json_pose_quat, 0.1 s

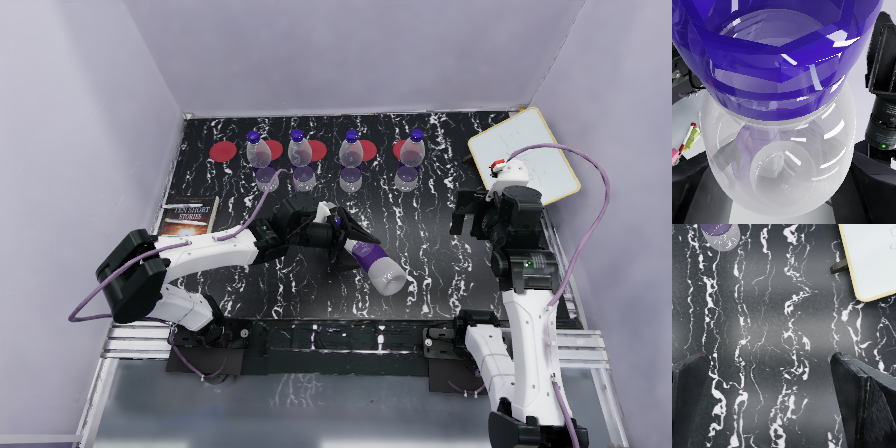R 226 -298 248, 86 2 -51, 2 -100 0, 91. L 154 -65 195, 12 -91 -40, 51 -29 81, 58. Camera -214 -38 958, 49 5 -87, 6 -100 -3
{"right": {"position": [0.226, -0.298, 0.248], "rotation": [0.008, -0.869, -0.010, -0.494], "gripper": 0.091}, "left": {"position": [0.154, -0.065, 0.195], "rotation": [0.538, 0.798, 0.253, -0.095], "gripper": 0.058}}

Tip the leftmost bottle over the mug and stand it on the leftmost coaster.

{"right": {"position": [0.225, -0.298, 0.248]}, "left": {"position": [0.154, -0.064, 0.194], "rotation": [0.535, 0.801, 0.253, -0.089], "gripper": 0.018}}
